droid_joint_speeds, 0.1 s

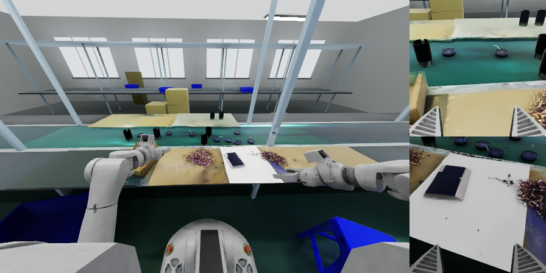R joints -99 -37 44 -141 24 -74 44, 295 -374 118, 67 26 -69, 36 -93 0, 86. L joints 73 8 -11 -139 -5 74 -11, 467 292 146, 88 -4 -47, -5 -100 0, 86. Base. Camera -121 26 573, 87 0 -50, 0 -100 0

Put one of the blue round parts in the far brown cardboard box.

[0.00, 0.00, 0.00, 0.00, 0.00, 0.00, 0.00, 0.27, 0.00, 0.00, 0.00, 0.00, 0.00, 0.00, 0.00, 0.26, 0.052, 0.000, 0.00]
